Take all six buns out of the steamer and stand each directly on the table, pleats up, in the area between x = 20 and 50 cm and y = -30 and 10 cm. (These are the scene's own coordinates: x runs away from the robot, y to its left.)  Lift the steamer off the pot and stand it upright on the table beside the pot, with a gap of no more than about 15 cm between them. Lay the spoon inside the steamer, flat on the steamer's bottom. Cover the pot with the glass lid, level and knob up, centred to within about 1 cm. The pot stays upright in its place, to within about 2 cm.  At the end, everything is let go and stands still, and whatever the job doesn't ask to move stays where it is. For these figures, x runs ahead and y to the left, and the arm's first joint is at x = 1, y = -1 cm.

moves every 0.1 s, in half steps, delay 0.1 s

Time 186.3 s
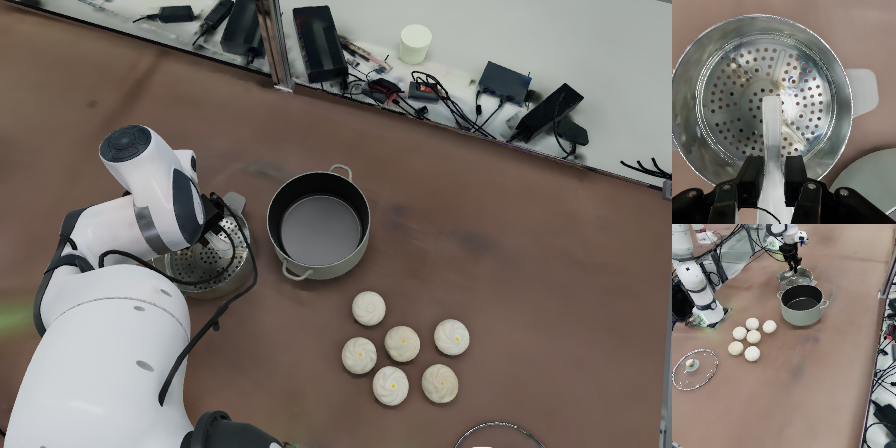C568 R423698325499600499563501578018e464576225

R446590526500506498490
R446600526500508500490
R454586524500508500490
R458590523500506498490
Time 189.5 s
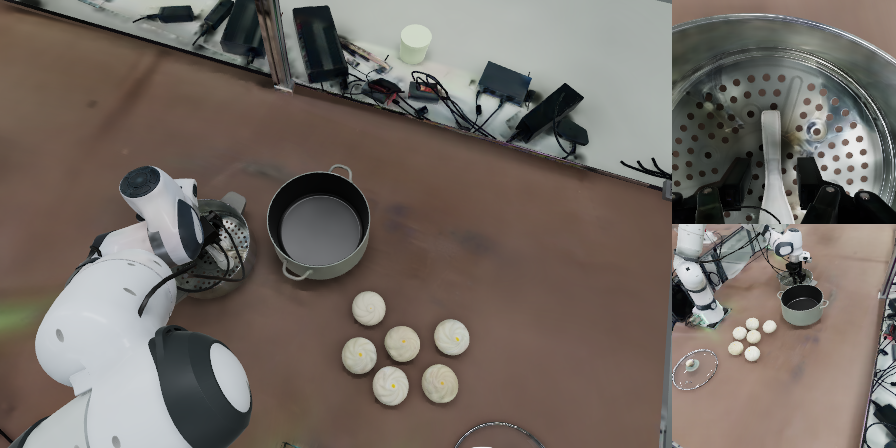C568 R412732330500600500565500576039e450593241

R503494492
R503494492
R503494492
R503494492
R503494492
R505496492
R505498492
R505500492
R502500494
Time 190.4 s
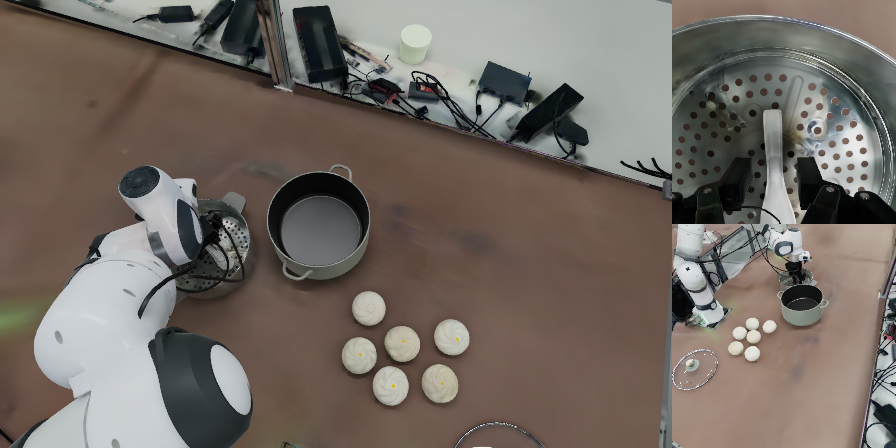C568 R412732329500600500565500576039e450593240

hold
hold
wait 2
R500472502
R500444502
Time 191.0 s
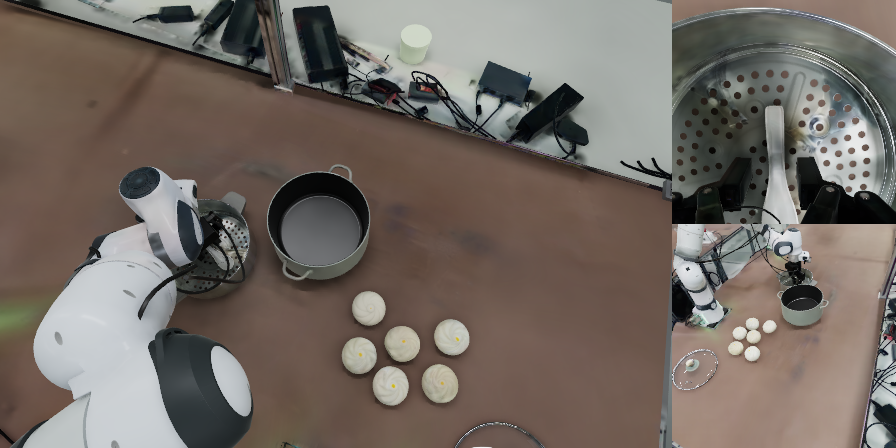C568 R412732328500600500565500576039e450592240

R502396502
R504360504
R524342498502502498500
R545338492
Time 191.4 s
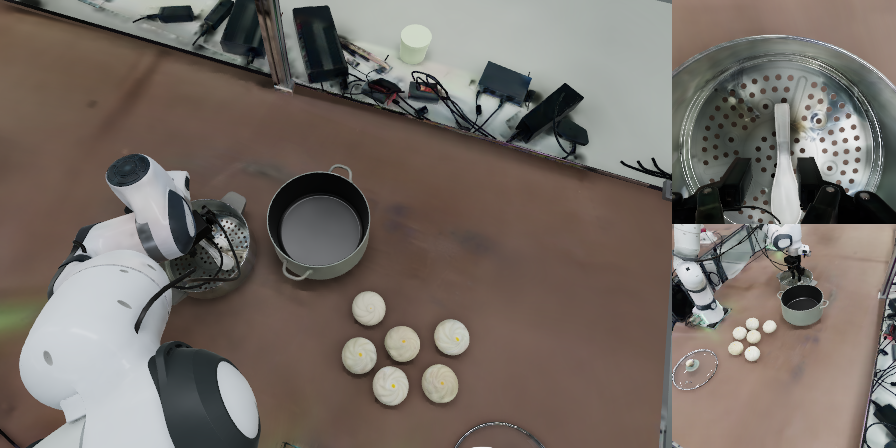C568 R411719328498600498565502576039e454587235

R582360481502504496500
R611386469502504494500
R621426466502504494500
R619456466502504496500
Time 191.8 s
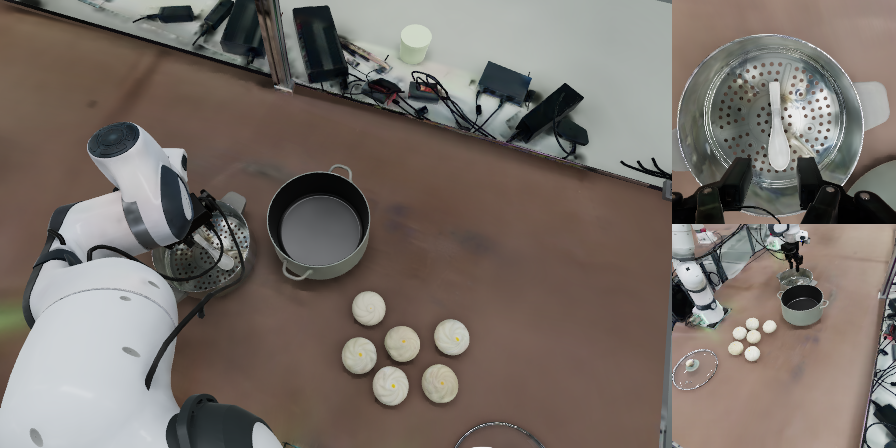C568 R420697325498600498567502574039e463577226

R611476469
R586488479
R584494485502498496500
R585496489
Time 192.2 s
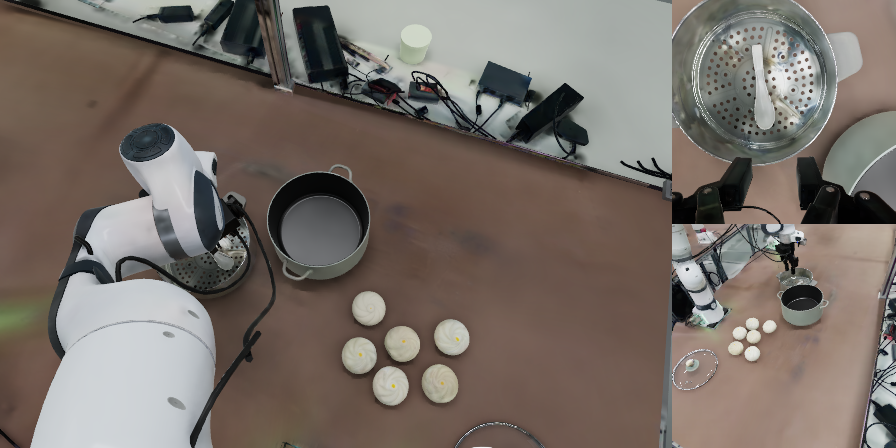C568 R435692320498600498570503571039e471572218

R595496488504498496500
R583496493506498498500
R587496491506498498500
R589498489508498499500
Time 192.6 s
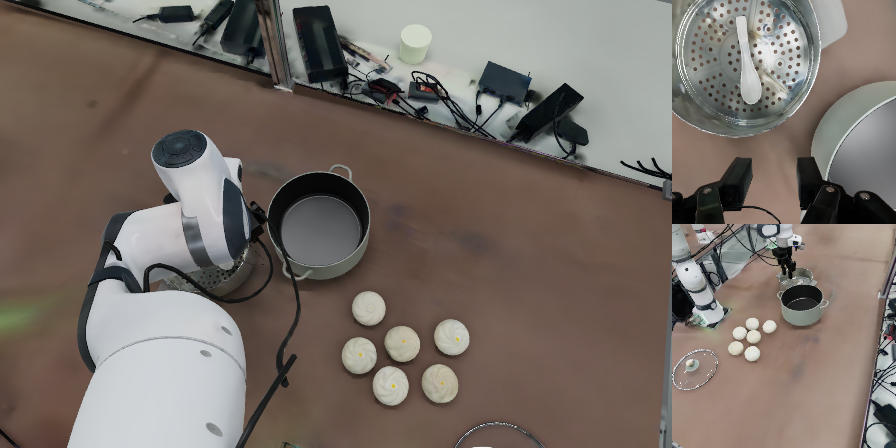C568 R447692316499600496571503570039e476570214

R595502486508498499500
R581502491508498499500
R581502487508498499500
R584502485508498499500
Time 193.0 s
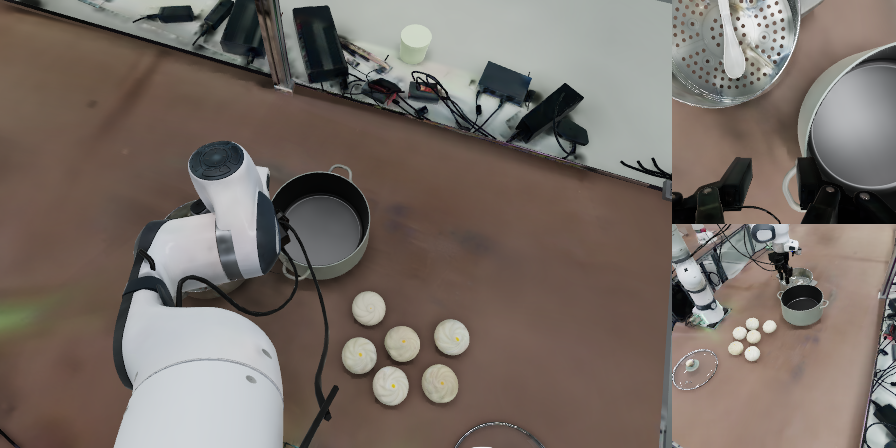C568 R458693312499600496572503569039e481569210

R592504481508498499500
R579504486508498499500
R582504483508498499500
R582504479508498499500
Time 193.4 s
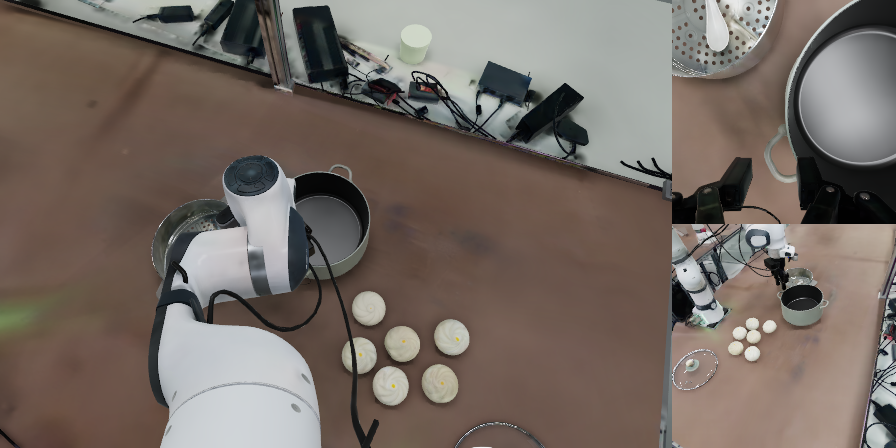C568 R469695308499600496574503568039e485568206

R588506473508498499500
R576502478508498499500
R576502474508498499500
R577502470508498499500
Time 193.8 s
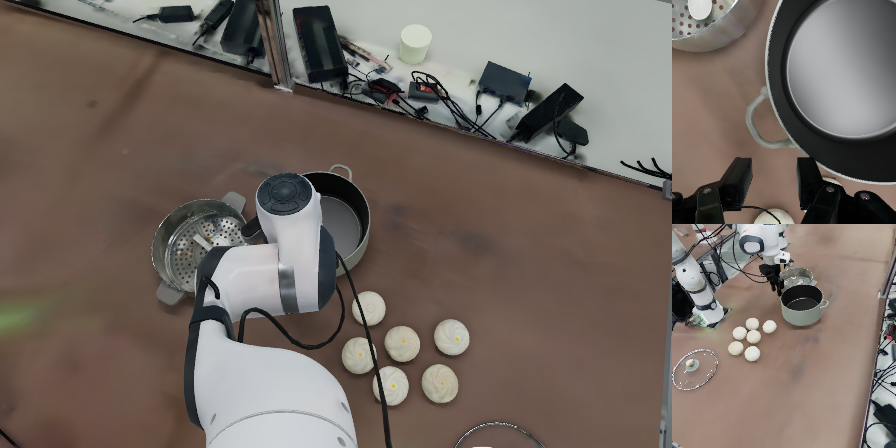C568 R480697302500600496575503566039e489567201

R585504465508498499500
R572502474508498501500
R573502470508498501500
R575502466508500501500
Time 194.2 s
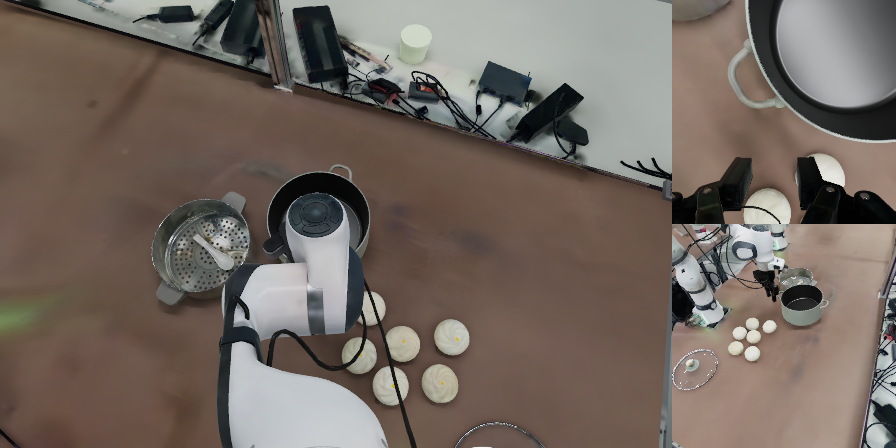C568 R490698295500600496576503565039e493567196

R581502461508500499500
R569500468510498499500
R569500464510498499500
R570500460510498501500
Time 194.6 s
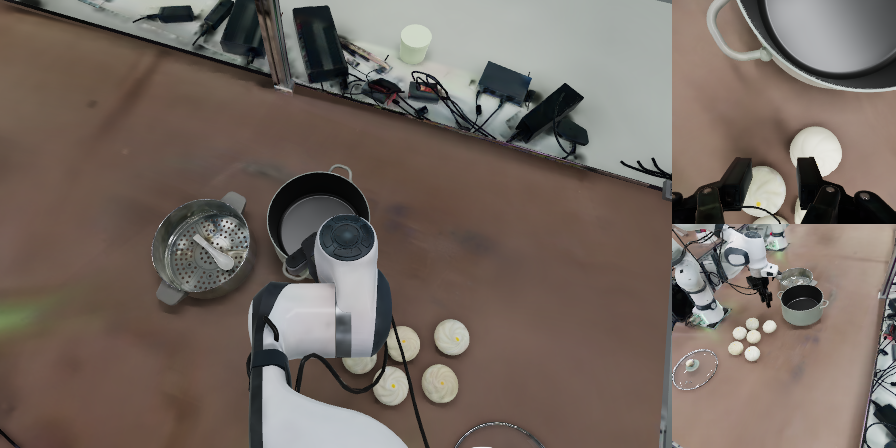C568 R500700288500600495577503564039e496567190

R576500452510500501500
R565498463510500501500
R565496461510500499500
R566496457510498499500
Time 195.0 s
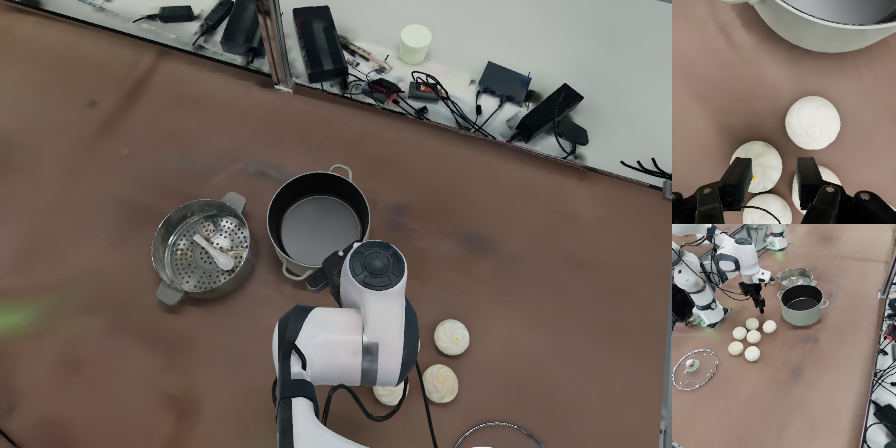C568 R508702280499600495578503562039e499568182

R572498450508498499500
R564498459508498501500
R564496453508500501500
R566494449508500501500
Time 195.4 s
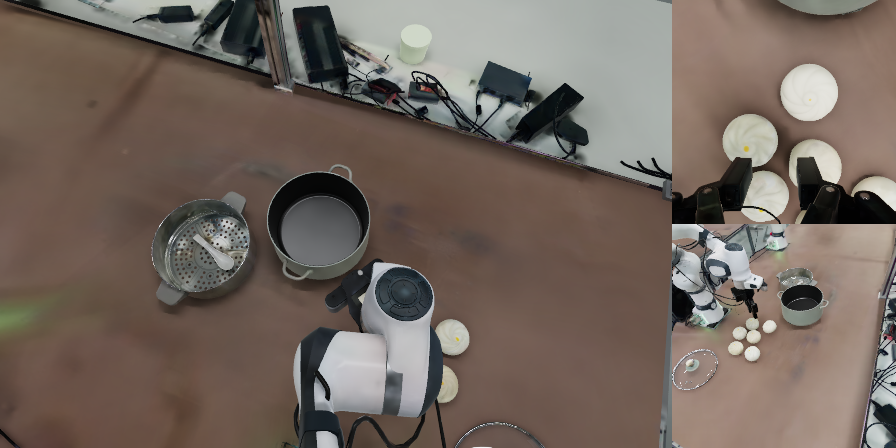C568 R517703272500600496579503562039e500569175

R571494440508500499500
R560494449508500499500
R561492445508500501500
R561490441506500500500
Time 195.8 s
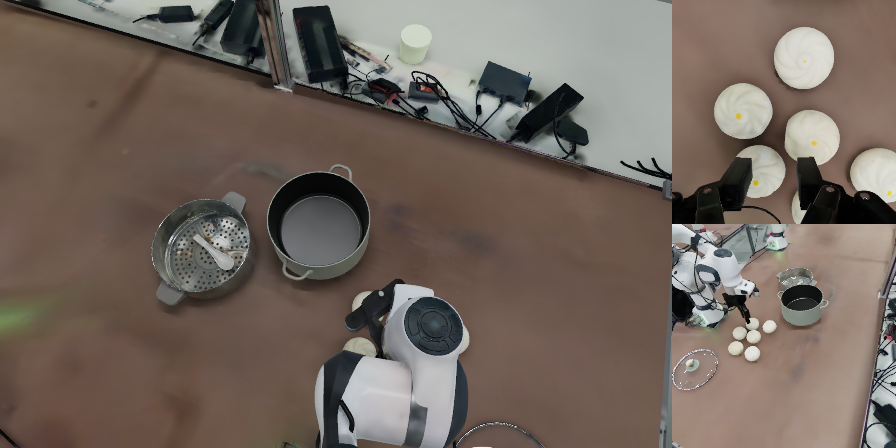C568 R525704263500600497580502560039e499571167

R570490433
R561490445506500498500e494532423
R561488443506500498500e491536419
R559488439506500498500
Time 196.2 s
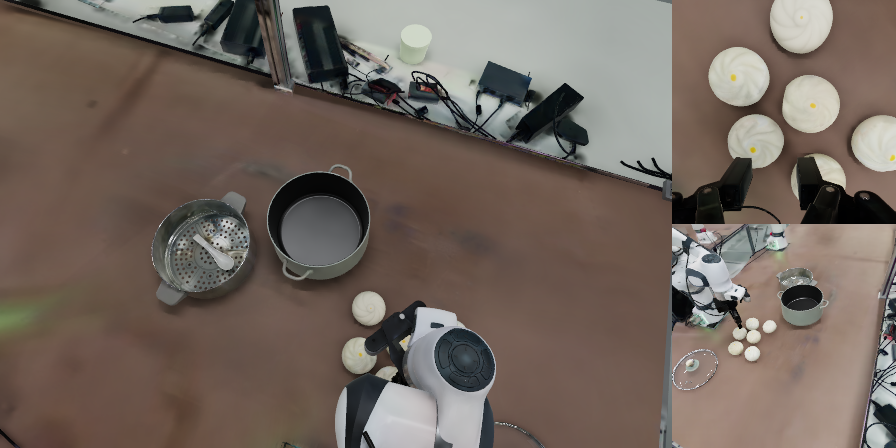C568 R533705253499600497581502559039e498574159

R564488431506500498500
R557488442508500499500
R559486441508502499500
R561486437506502498500
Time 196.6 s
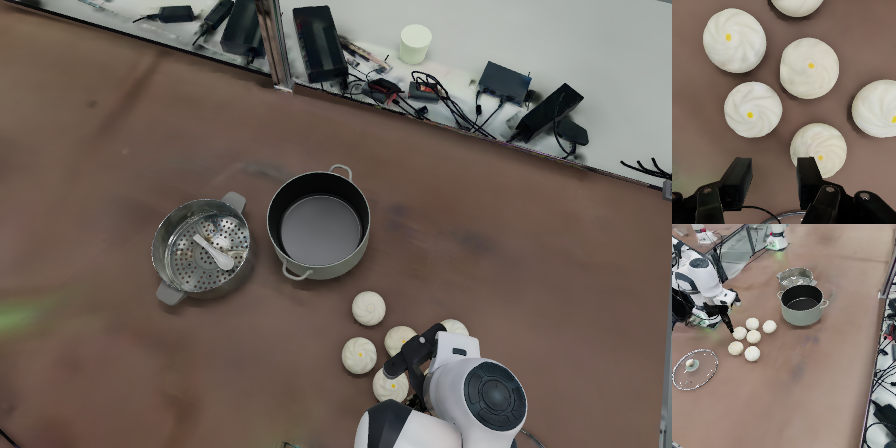C568 R540705244499600497582502558039e495578151

R568486427
R559486441e475536444
R561482437506500498500e473540444
R566478435506502498500
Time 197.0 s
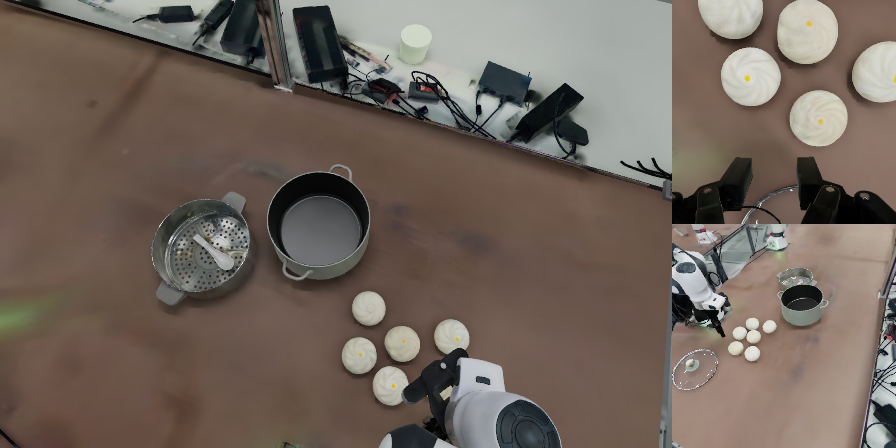C568 R547704235499600497583503556039e490581145

R574474428506502498500
R569476437504502496500
R572474434
R572472432e477532462
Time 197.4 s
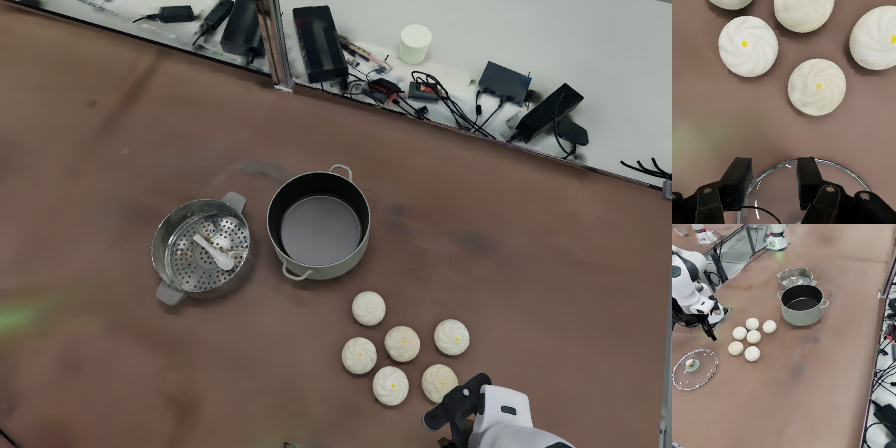C568 R553703226498600498584502555039e486584140

R579468422502502496500e479532462
R570470435
R570464433
R572462432504502496500
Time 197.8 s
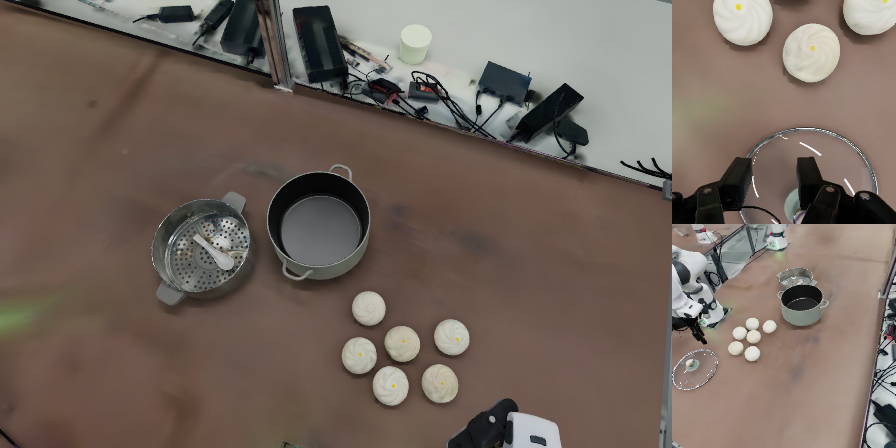C568 R561700217498600498584502554039e483587137

R576458424
R570462433
R581446422502502496500
R592430411500504496500
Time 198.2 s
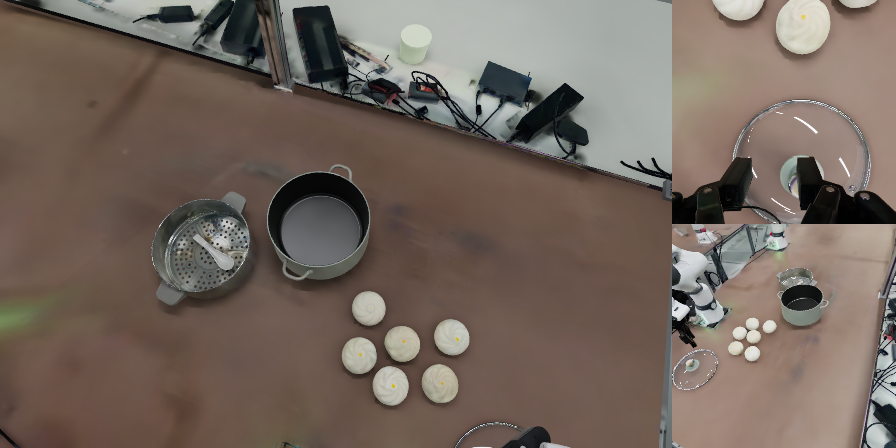C568 R568696208498600499585502552039e481589135

R596416408
R596410410502504498500
R567434437
R541458465
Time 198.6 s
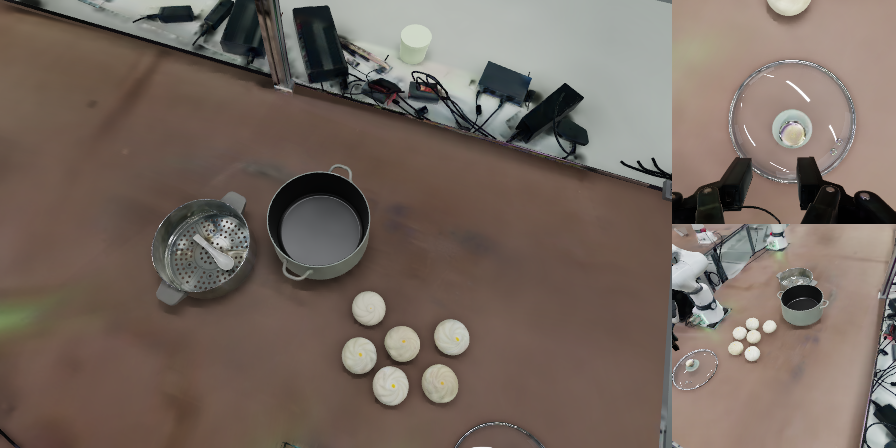C568 R580686196500600497586501550039e480589135

R519480490506500502500
R508490501506500502500
R508492503506498502500
R508490501
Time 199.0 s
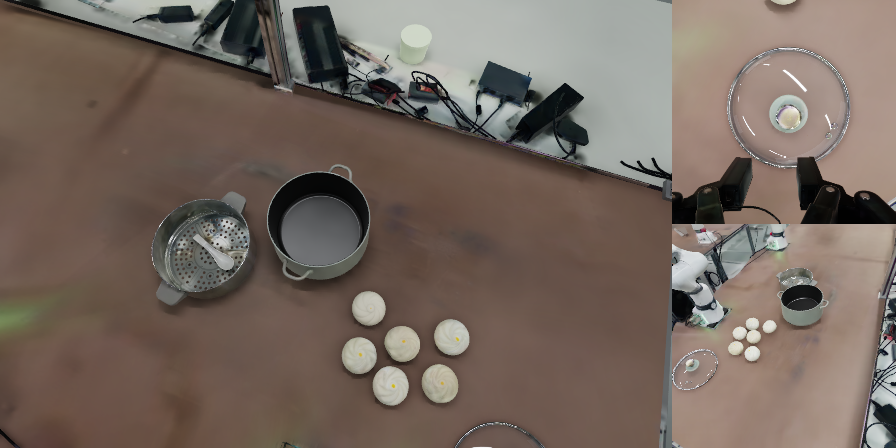C568 R582683193500600498587501550039e480590135

R510492501
R506494502
R504496504
R500498504
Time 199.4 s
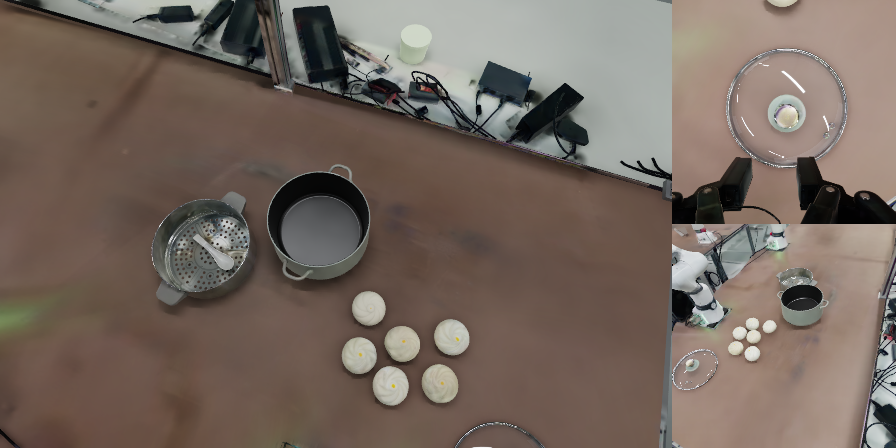C568 R584682193500600500586500550039e480590134

hold
hold
hold
hold
R500530506500502500525
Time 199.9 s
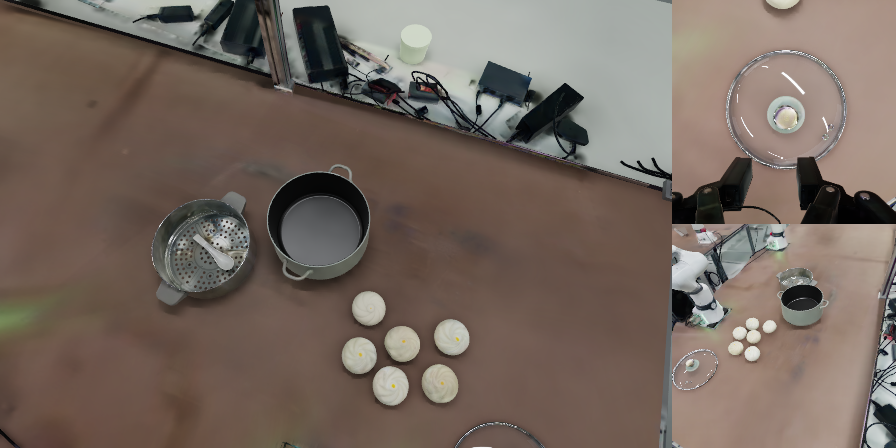C568 R584681193500600500586500551039e481590134

R501560512500502500525
R501588518500502500525
R505578514496502498516
R509586509493502493508
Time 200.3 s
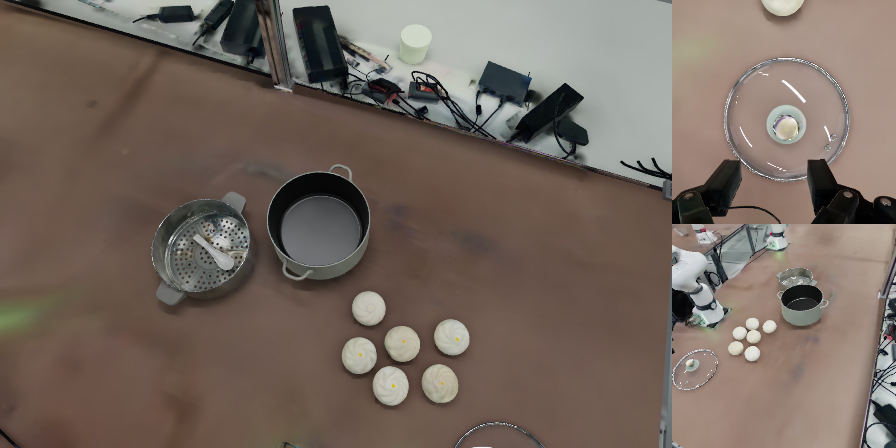C568 R582688196497600504586501551060e483591133

R514590505489502493500
R516598501487502491500
R514586497487502493500
R513578491485502493500
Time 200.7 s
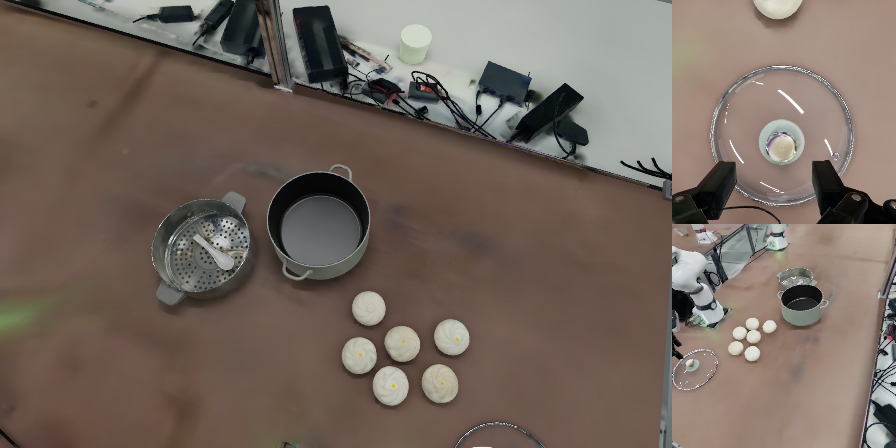C568 R582699200496600506586500551064e488591133

R515566487485502493500
R515558483485502491500
R515552483487502491500
R514544481487502491500
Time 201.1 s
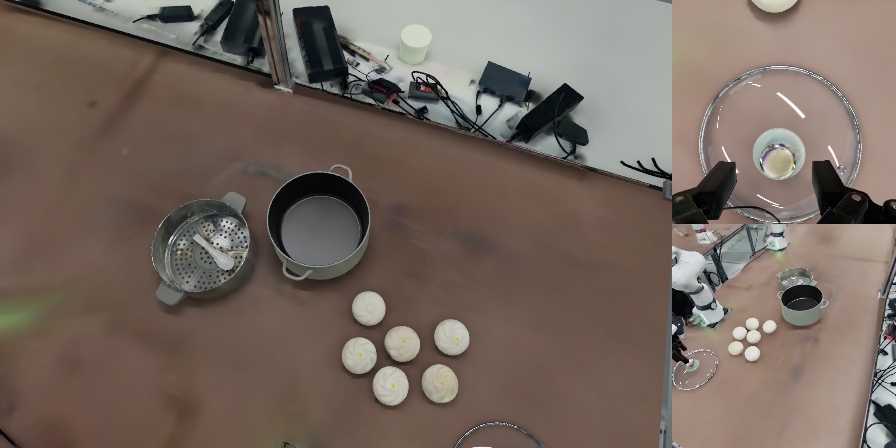C568 R582707201496600505586501551064e494589135

R514538481487502491500
R514534479487502491500
R514532481487502491500
R514532481489500491500
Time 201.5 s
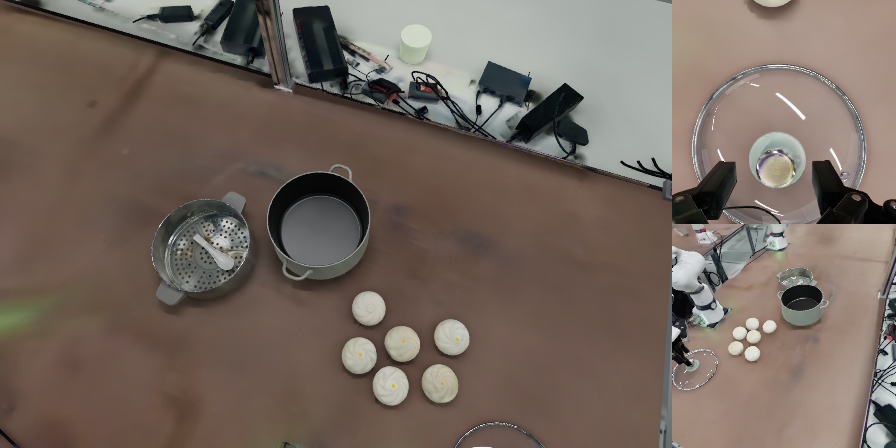C568 R582711202496600505586501550064e497588137

R514530479489500491500
R514524479489500491500
R514518477487502491500
R514512477487502489500
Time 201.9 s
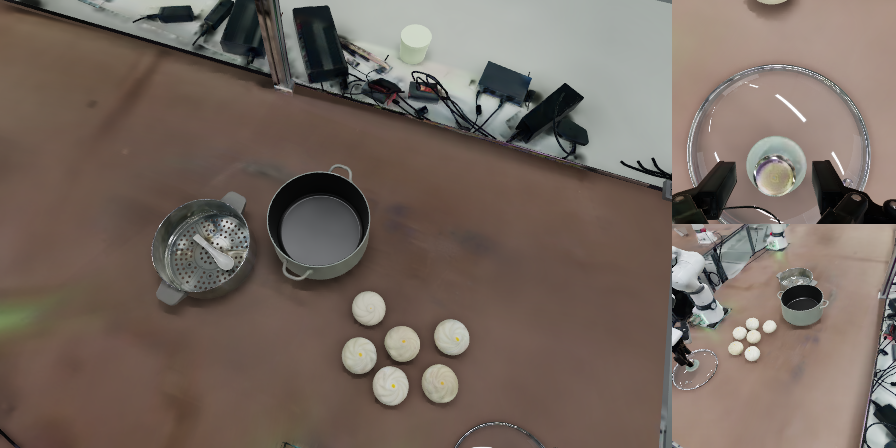C568 R582714202495600505586502551064e499588137

R516510475487502489500
R514508475489502489500
R514508475489502491500
R508508477489500493500
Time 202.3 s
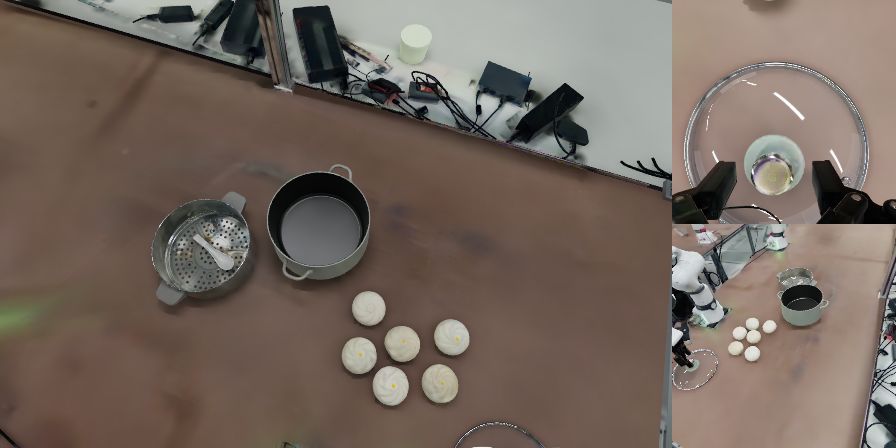C568 R583715202497600504586501550064e499588138

R504508478490500495500
R501506484494500498500
R499502490
R500500494
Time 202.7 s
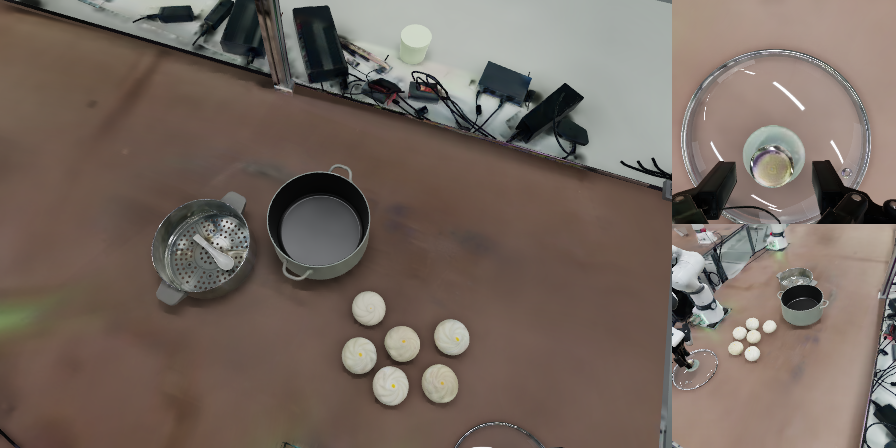C568 R584716200499600499586501550064e500585142

hold
R500496502
R500496504
R500496506
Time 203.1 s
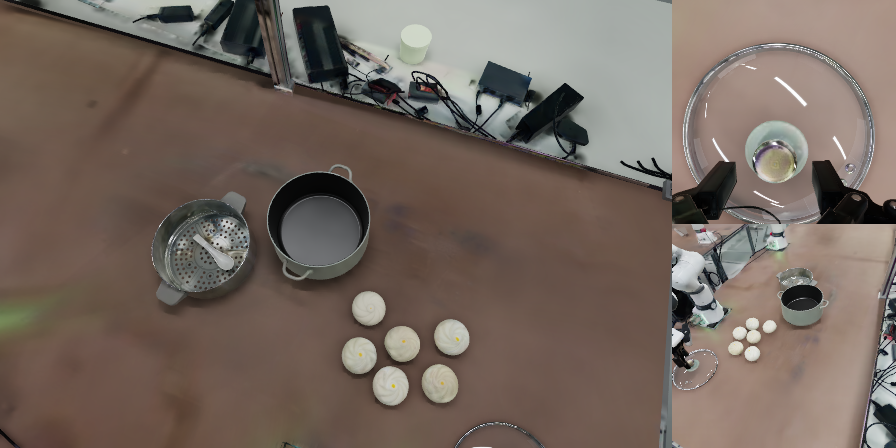C568 R584716198500600498587501550064e500584143

R499496508
R499496508
R499496508
R499496508
R499496508
R497496508
R498498506
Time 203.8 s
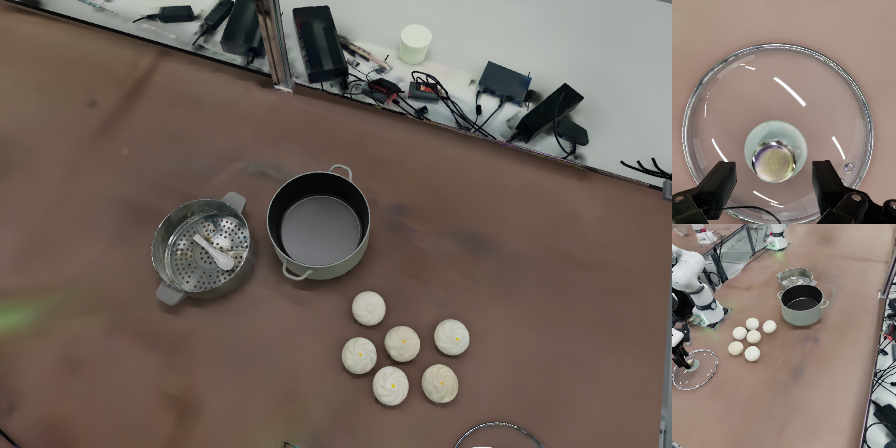C568 R584716199500600499587501550064e499584142

hold
hold
R496502498
R496502496
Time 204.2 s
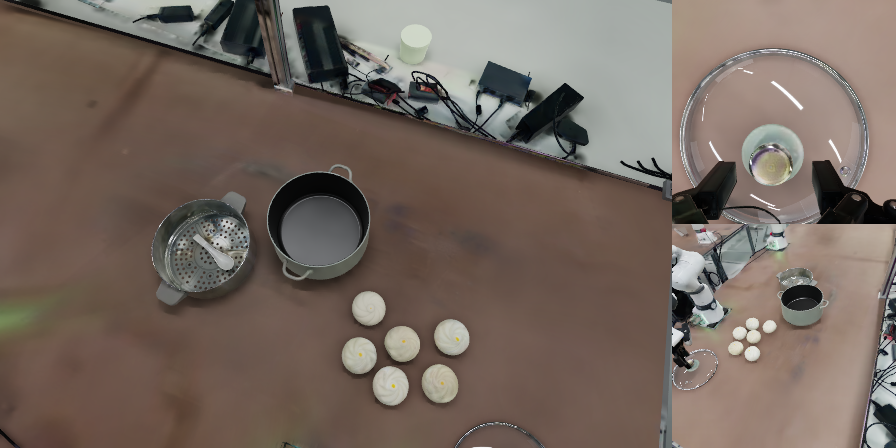C568 R584715200500600501586500550064e499585141

R496502496
R498500496
hold
hold
R500508496
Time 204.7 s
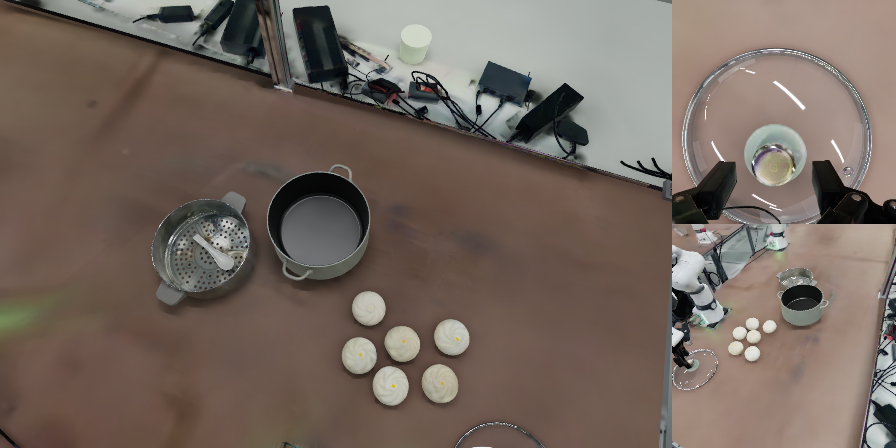C568 R584716199499600500586500550064e499585141

R500516494
R500518494
R500522494
R504524498
R506522502
R509522507
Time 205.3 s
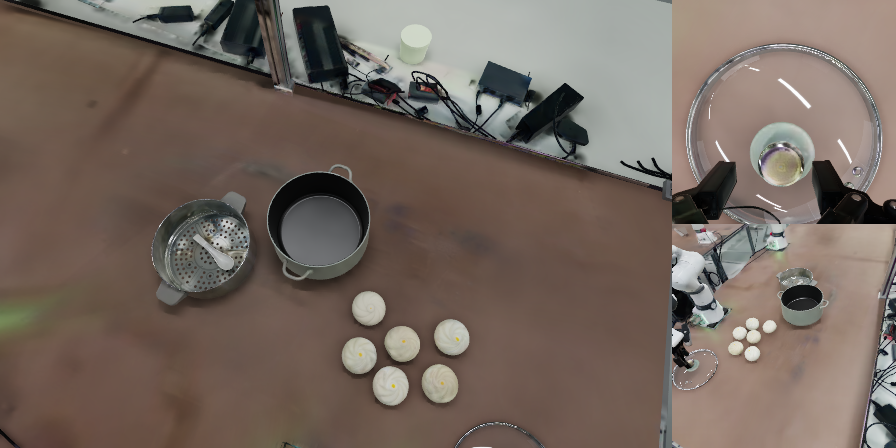C568 R582718198498600500587502550064e499586141

R511524509
R511522509
R511520507
R514516505
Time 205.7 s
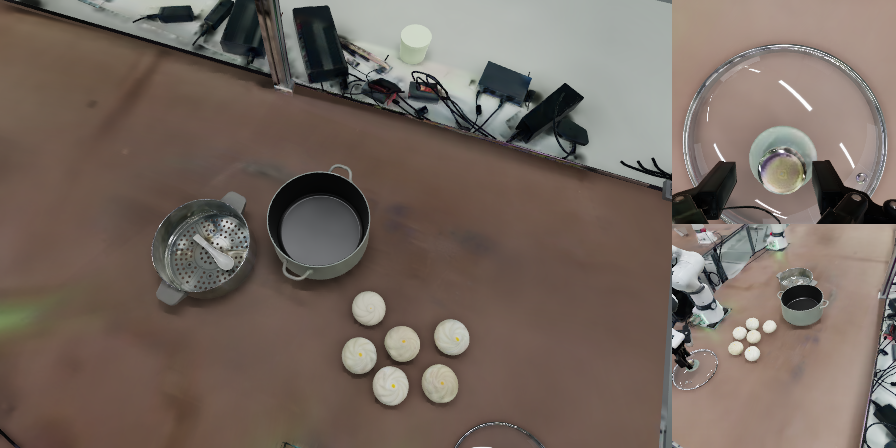C568 R582720198498600501586502551064e501586140

R514512503
R514508503
R514508501496502496500
R516506501496502496500
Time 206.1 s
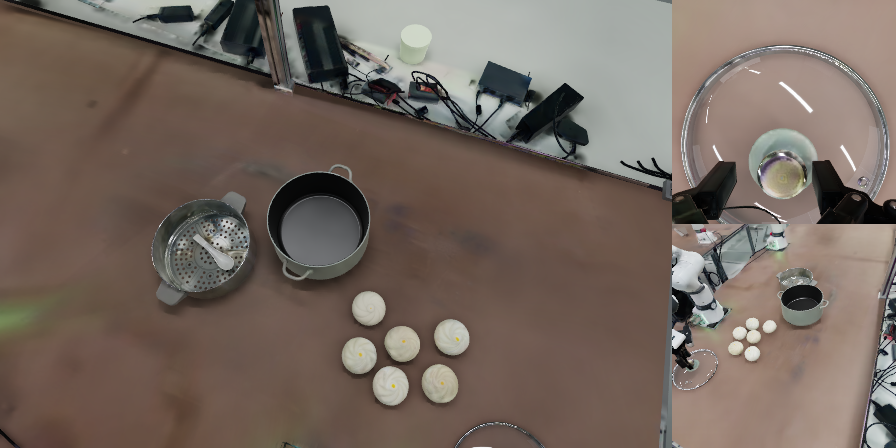C568 R582721198498600501586502551064e502586140

R514506503496502496500
R514506501496504496500
R512504497496504496500
R509502491
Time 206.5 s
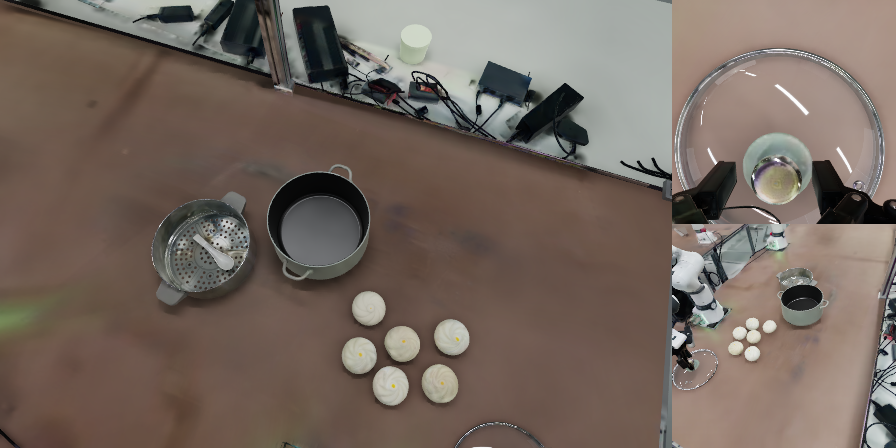C568 R582722200499600502586500551064e502586141

R507500487
R505498488
R503498492
R502498496
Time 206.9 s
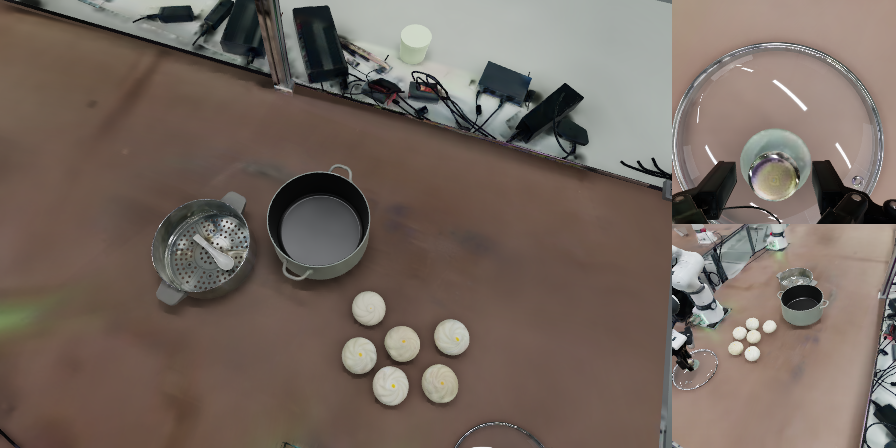C568 R583722199500600500587500550064e503585142

hold
R500498504
R500498504
R500498504
R498498504
R498498504
R498498504
R498498504
R498498504
R498498504
R498500504
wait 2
R498500502502500502460
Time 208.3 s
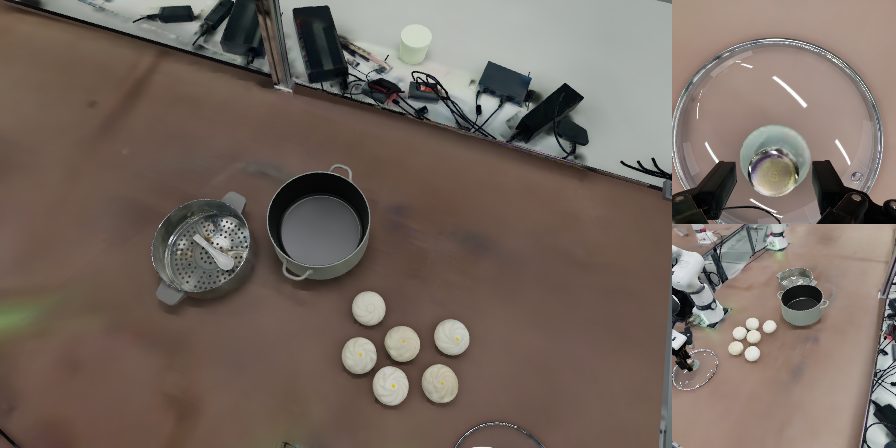C568 R584722198501600499587500550064e503585143

R498500502502500502460
R498500502502500502460
R498500502502500502460
R498500502502500502460
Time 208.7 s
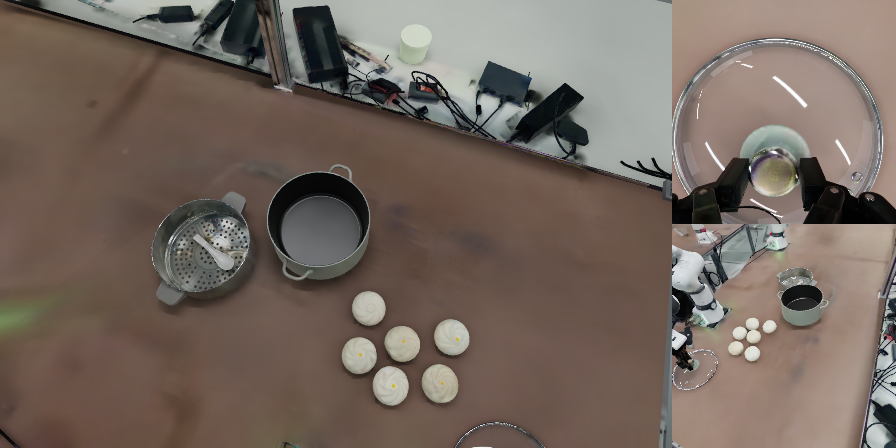C568 R584722198501600499587500550043e503585143

R498500502502500502460
R498500502502500502460
hold
hold
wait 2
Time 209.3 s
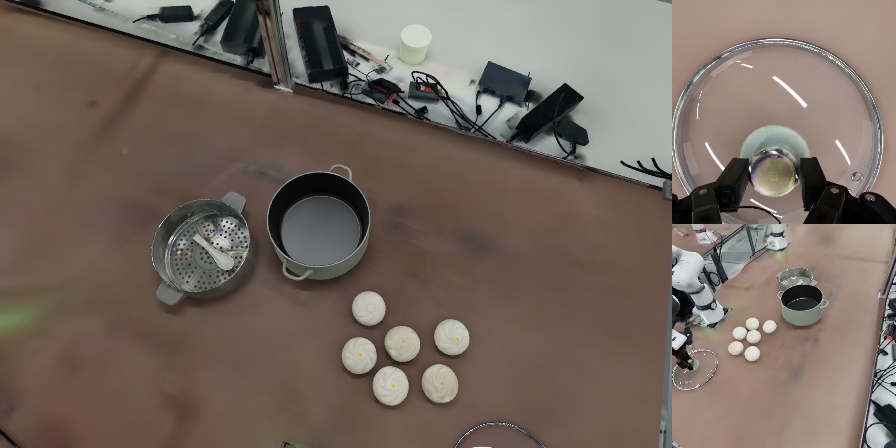C568 R584722198500600499587500550044e503585143

hold
hold
hold
hold
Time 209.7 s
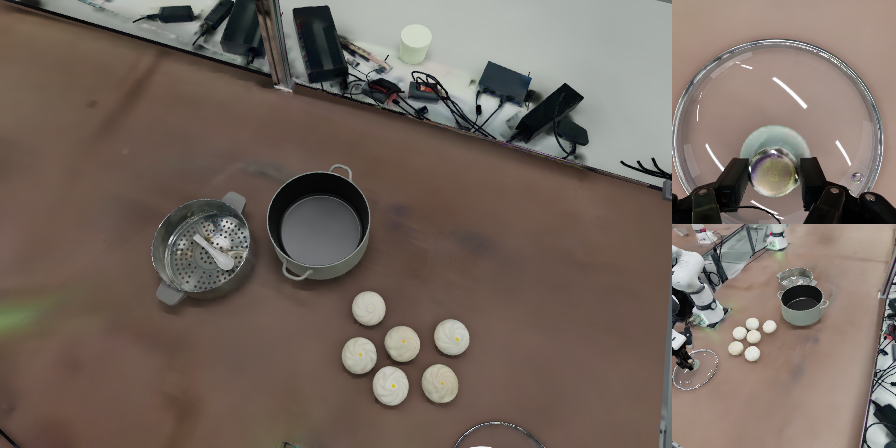C568 R584722199500600500587500549044e503585142

hold
hold
R500488500
R500478500
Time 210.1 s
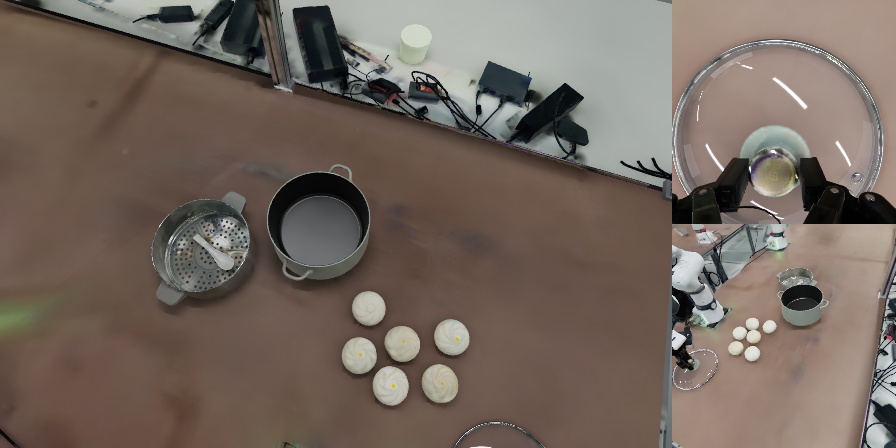C568 R584722199499600500587500550044e503585142

R498462506
R497448510
R496424524
R489406535500500494490
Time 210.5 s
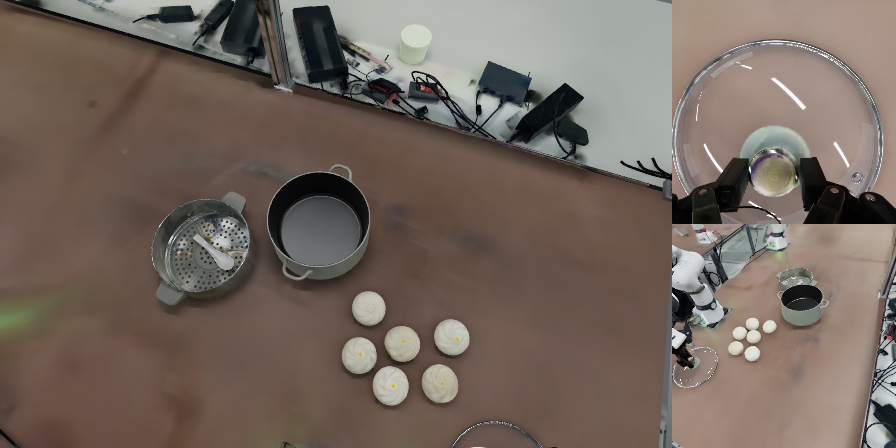C568 R582718200497600499586503550044e501585142

R473392558501500492490
R462386577501500492490
R448392596503502492490
R441402610502506494490
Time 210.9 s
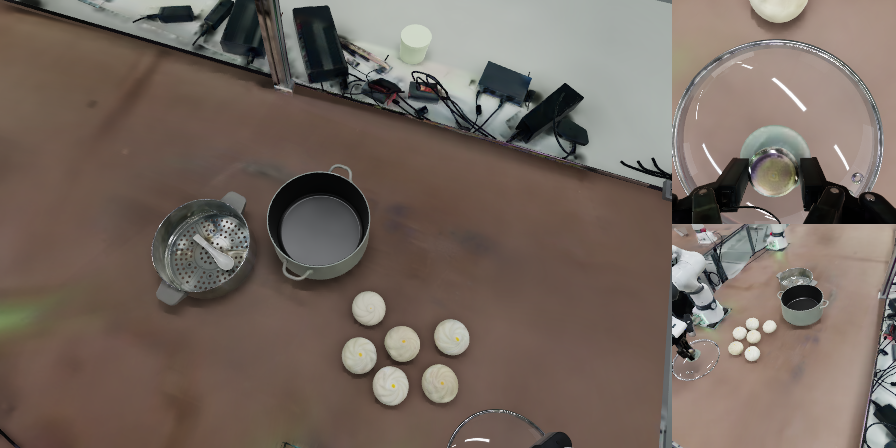C568 R578704208497600499585503552044e494585141

R441424604502506494490
R446440594500506494490
R453454586498506494490
R467468563498506496490
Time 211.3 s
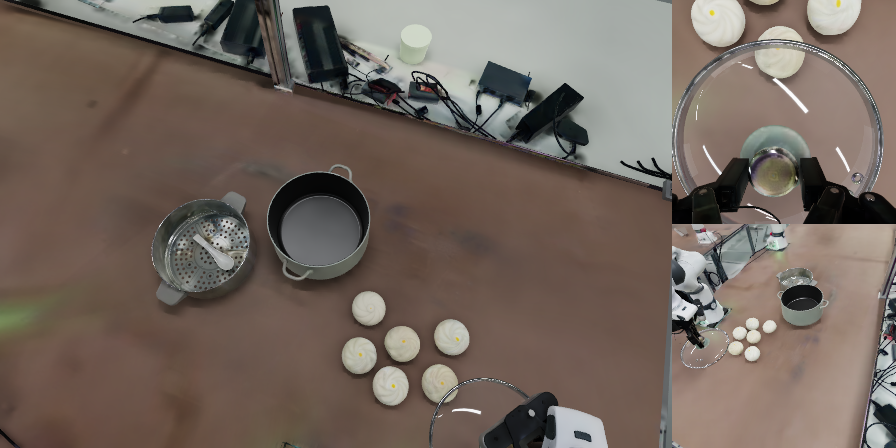C568 R569692223498600500585502552044e492585140

R466470567498506496490
R464472571498506496490
R459468581498506496490
R468472568498506494490
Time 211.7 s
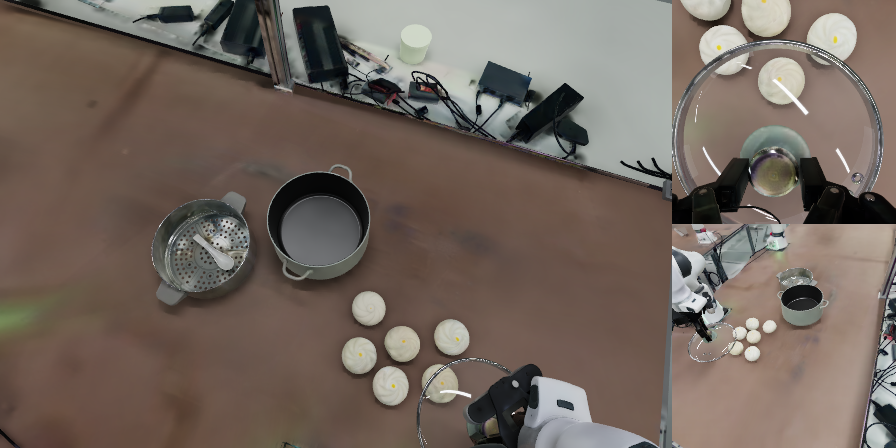C568 R563689232497600500585502552044e493584141

R468474570498504494490e526490520
R468474572498506494490
R463474581498506496490
R472476568498506496490
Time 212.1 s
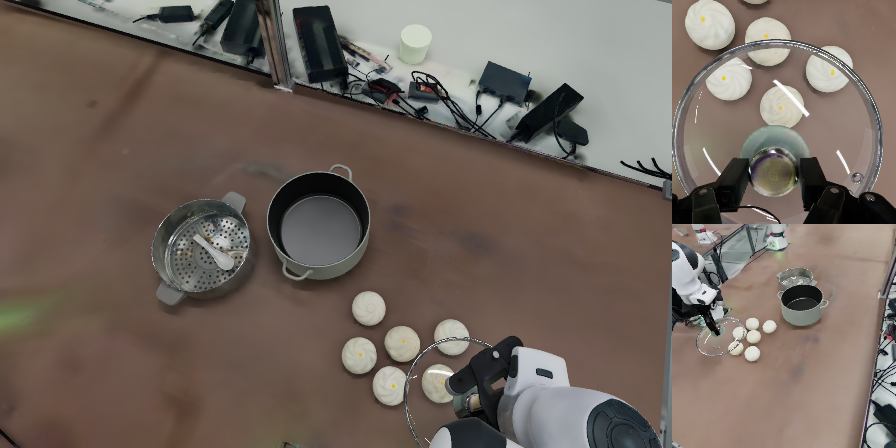C568 R557686242498600501585501552043e496583143

R472476572496506496490
R474478574495506494490
R469478584495508494490
R480484569493508493490
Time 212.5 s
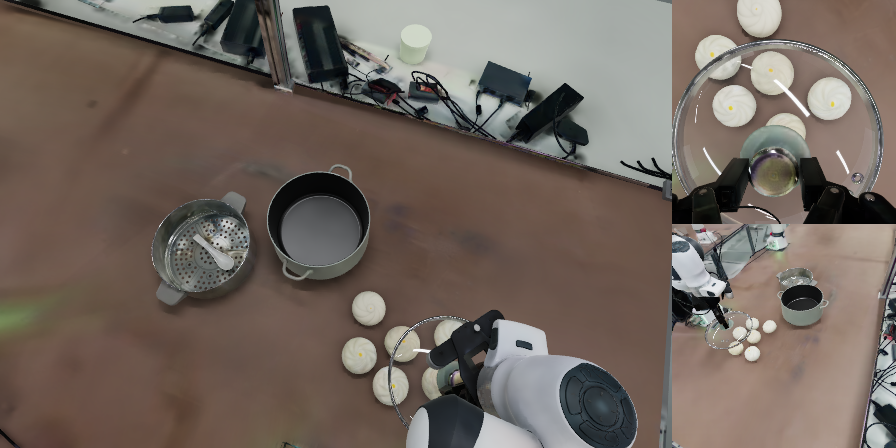C568 R550682251496600503585501553043e500583144

R480486575493506493490
R480490579491506491490
R475488588493508491490
R484492577493508491490
